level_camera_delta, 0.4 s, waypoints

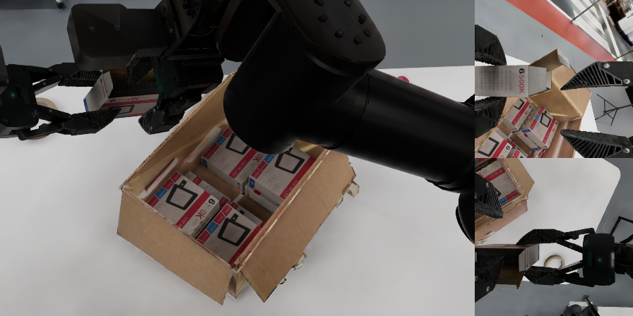R -129 487 353, -52 83 19, -26 -37 89, 49. L -186 547 401, 74 51 43, 26 37 -89, 37. Camera 838, 0 88 48, 100 0 0

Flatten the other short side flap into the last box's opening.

R461480479500500500501 L500500500500500500482
